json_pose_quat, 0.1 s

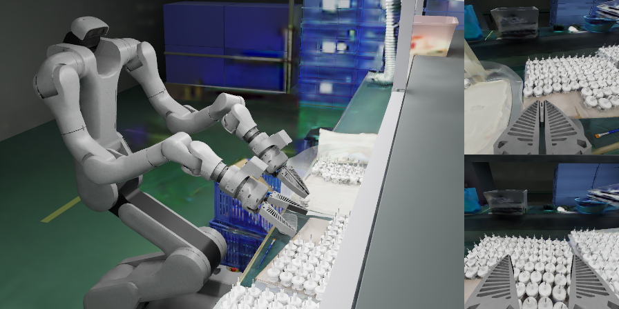R 514 -215 142, 90 1 -44, 1 -100 -1, 119. L 464 56 106, 76 -14 -64, -18 -98 0, 8. Base. Camera 818 -1480 808, -34 87 -34, 93 37 0
{"right": {"position": [0.514, -0.215, 0.142], "rotation": [0.007, -0.849, -0.001, -0.529], "gripper": 0.119}, "left": {"position": [0.464, 0.056, 0.106], "rotation": [0.037, 0.901, -0.084, 0.424], "gripper": 0.008}, "base": [0.000, 0.000, 0.000]}

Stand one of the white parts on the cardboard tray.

{"right": {"rotation": [0.007, -0.848, -0.001, -0.529]}, "left": {"position": [0.470, 0.011, 0.105], "rotation": [0.047, 0.899, -0.104, 0.422], "gripper": 0.004}}
